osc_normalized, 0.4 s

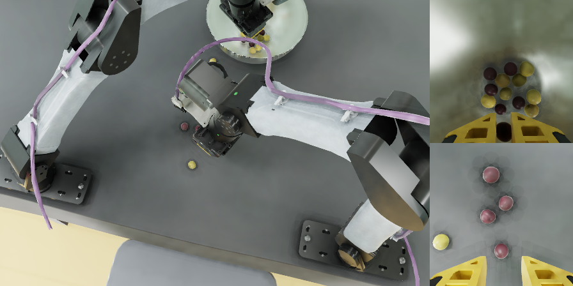R 150 -9 44, 11 23 -97, 90 -44 0, 24. L 410 -26 52, 18 -15 -97, -64 -77 0, 7. Camera -157 -78 858, 34 7 -94, 23 -97 0

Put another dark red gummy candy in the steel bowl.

[0.003, 0.001, 0.001, 0.001, 0.001, 0.001, 0.49, 0.001, 0.000, -0.001, 0.001, 0.005, -0.005, 0.96]
